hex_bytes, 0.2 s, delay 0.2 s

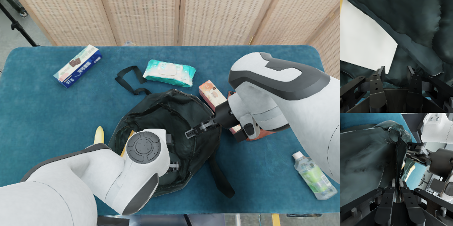R 67 672 200, -74 63 -23, -50 -75 -43, 6. L -39 764 100, 4 100 0, 100 -5 -2, 42. Camera 841, 0 93 37, 100 0 0

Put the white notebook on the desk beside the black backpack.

800800800800800800FF087D7017B974E7CE96E81A
